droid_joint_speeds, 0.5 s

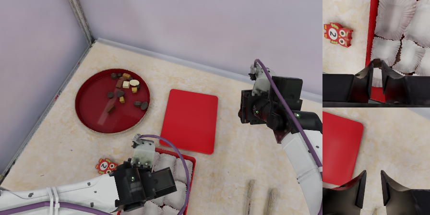R joints 14 122 108 -35 -5 -8, 527 -162 137, 59 26 -76, 40 -92 0, 32. L joints -53 95 63 -54 -27 -63, 210 109 68, 38 22 -90, 21 -97 -15, 17. Camera 152 1 750, 43 15 -89, 33 -94 0

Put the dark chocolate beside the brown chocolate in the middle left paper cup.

[0.00, 0.00, 0.00, 0.00, 0.00, 0.00, 0.64, 0.01, 0.02, -0.13, 0.17, 0.00, 0.01, 1.00]
